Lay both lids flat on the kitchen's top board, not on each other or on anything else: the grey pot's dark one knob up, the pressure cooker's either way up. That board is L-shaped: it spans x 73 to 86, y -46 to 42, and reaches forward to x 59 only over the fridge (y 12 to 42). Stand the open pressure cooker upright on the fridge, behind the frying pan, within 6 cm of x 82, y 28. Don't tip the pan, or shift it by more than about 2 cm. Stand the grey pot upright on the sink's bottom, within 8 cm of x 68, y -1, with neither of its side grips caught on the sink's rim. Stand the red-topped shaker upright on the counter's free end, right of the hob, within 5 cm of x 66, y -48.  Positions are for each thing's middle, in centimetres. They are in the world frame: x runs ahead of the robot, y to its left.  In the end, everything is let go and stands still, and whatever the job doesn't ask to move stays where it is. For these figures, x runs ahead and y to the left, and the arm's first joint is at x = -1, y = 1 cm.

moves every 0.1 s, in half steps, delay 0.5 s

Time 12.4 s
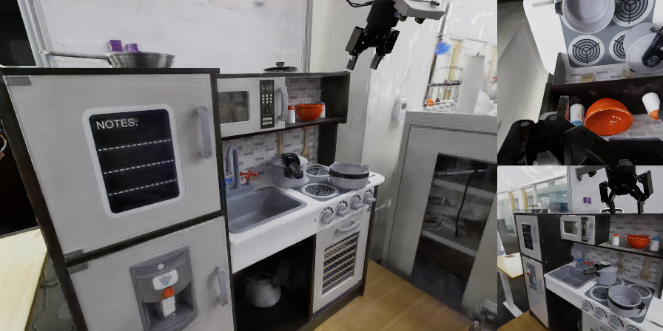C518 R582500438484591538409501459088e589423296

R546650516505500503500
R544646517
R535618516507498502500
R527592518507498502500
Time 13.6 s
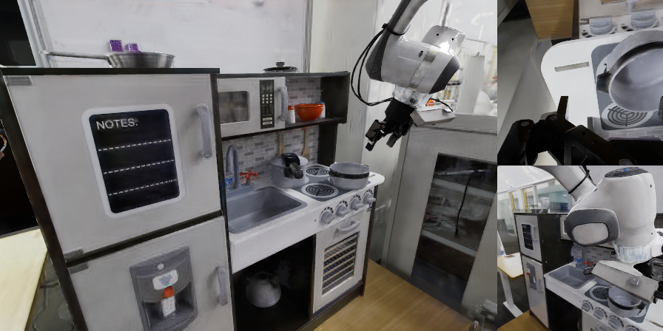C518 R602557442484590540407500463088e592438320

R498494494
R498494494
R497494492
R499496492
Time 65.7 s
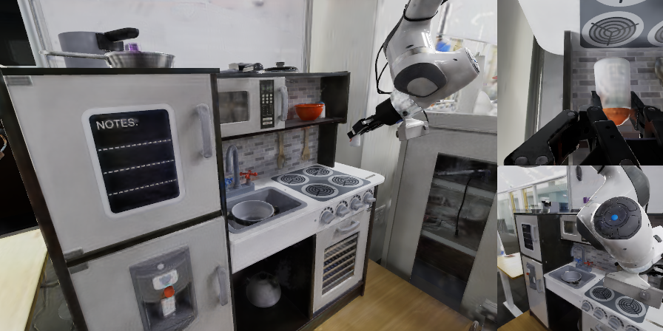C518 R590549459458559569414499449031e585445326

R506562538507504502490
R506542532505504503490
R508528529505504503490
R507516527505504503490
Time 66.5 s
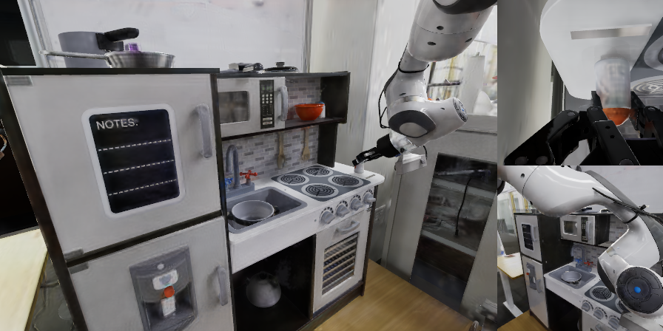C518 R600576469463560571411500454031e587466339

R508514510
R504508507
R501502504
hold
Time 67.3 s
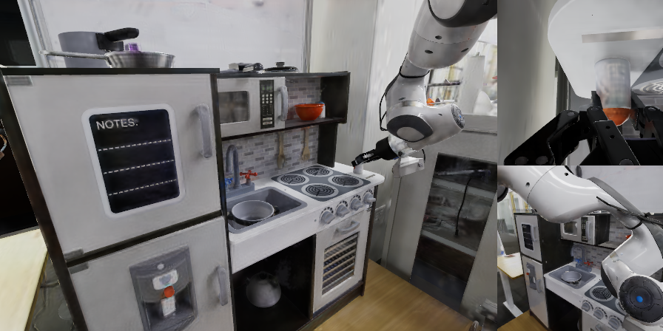C518 R601577472463557574410500456031e588470341

R499500496
R501500496
R501500496
R501500496
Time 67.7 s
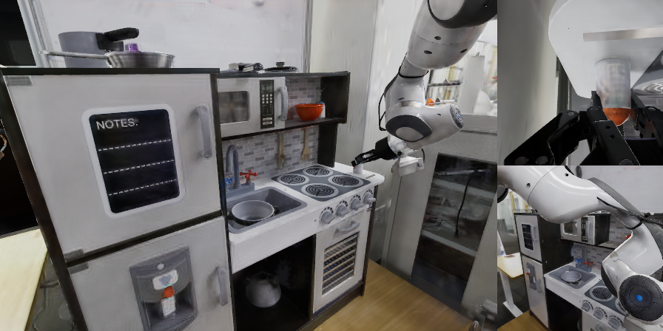C518 R601577472464557574410500456031e588470341

R501500496
R499500496
R499500496
R499500496
R501500496
R501500496
R501500496498498501524
R501500496498498501524
R501500496498498501524
R499498498498498501517
R498494501500498500508
R496494501
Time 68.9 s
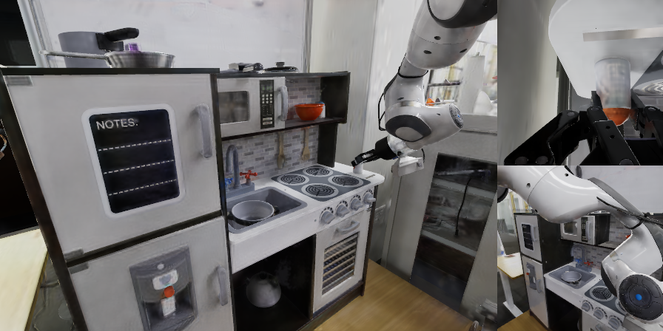C518 R600577472464557574410500456031e588470341

R496494501
R496494501
R496496501
R498496501
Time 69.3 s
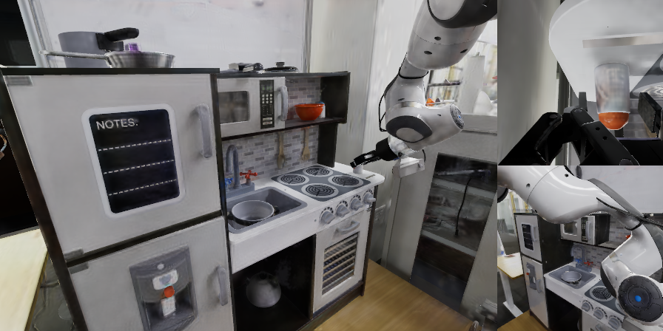C518 R601578471464558573410500456055e588470341

hold
hold
R505476490499500503510
R512452479499500503510
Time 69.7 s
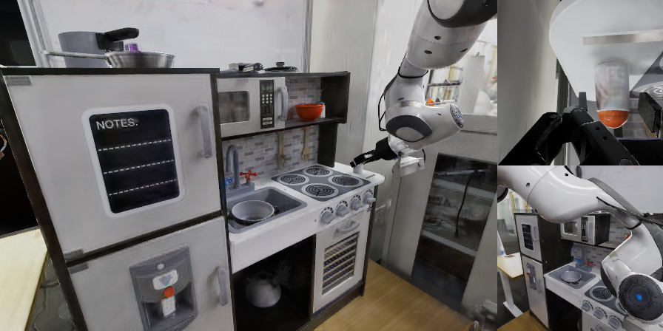C518 R601578472464558573410501456055e588470341

R520418458501500502522
R524392439501502502514
R523392436501502502521
R517400436499500503511
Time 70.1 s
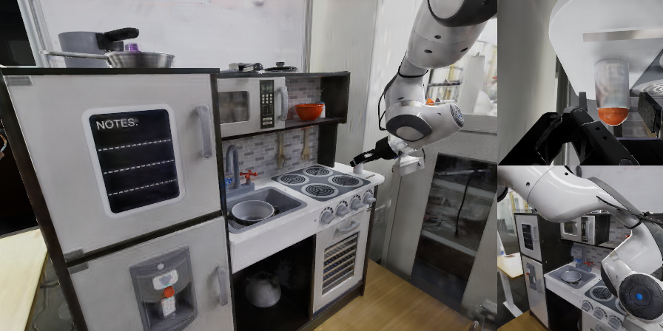C518 R601577472464558573411501455056e588469341

R504436450499498503508
R497468465
R493492479
R494504489
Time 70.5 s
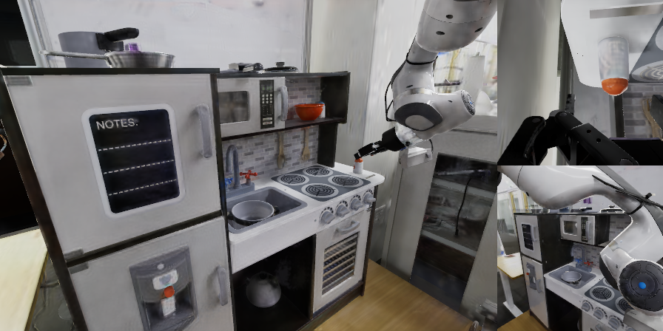C518 R604567468464558574410501456078e589462337

R496504495
hold
R501496504
R503496503
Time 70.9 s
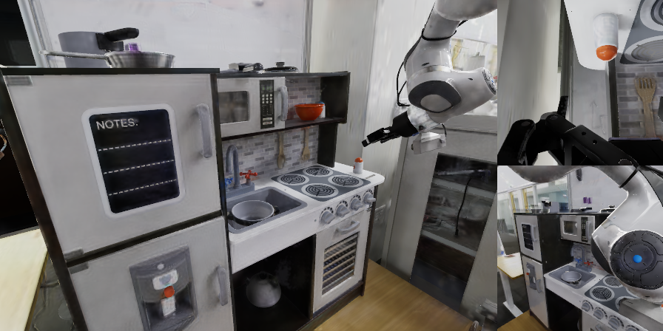C518 R606556462464557574410500456088e590451331

R503496503
R501496504
R501498504
hold
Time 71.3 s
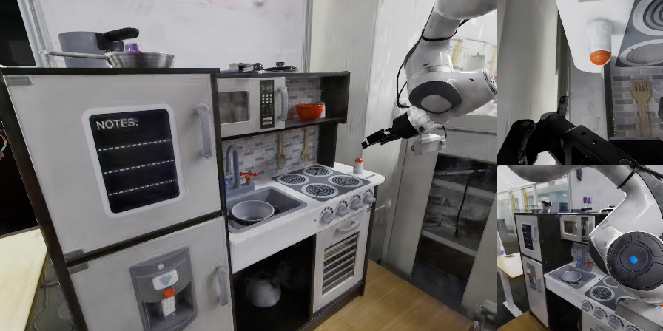C518 R605557461463558573410499455088e590450331

hold
hold
hold
hold
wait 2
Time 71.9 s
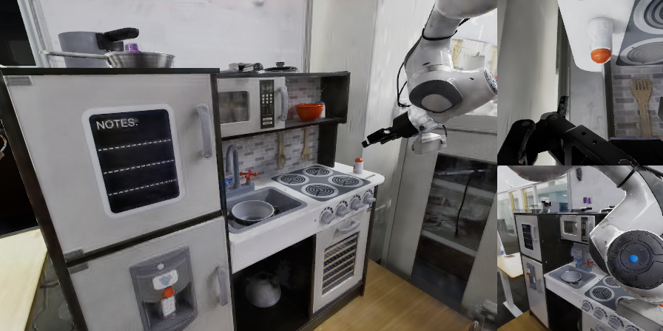C518 R606557461463558573410499455088e590450331

hold
hold
hold
hold
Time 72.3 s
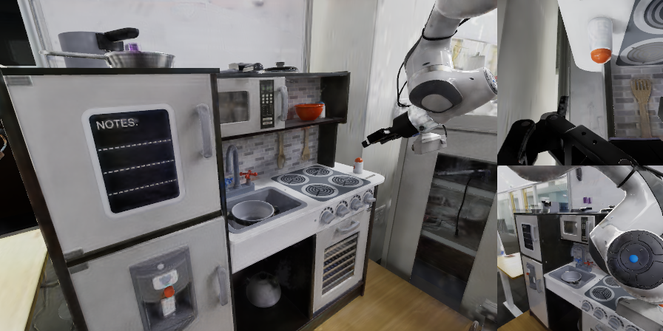C518 R606557461463558573411499455088e590450331

hold
hold
hold
hold
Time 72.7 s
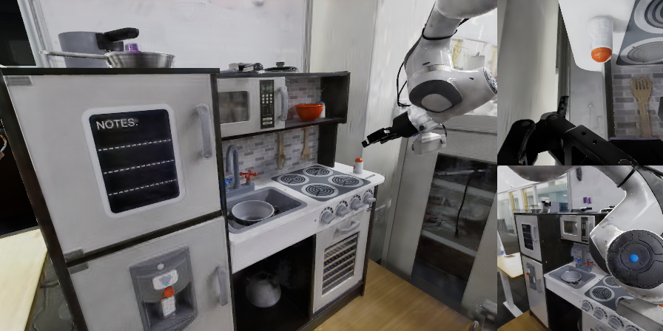C518 R606557461463557573411500455088e590450331

done
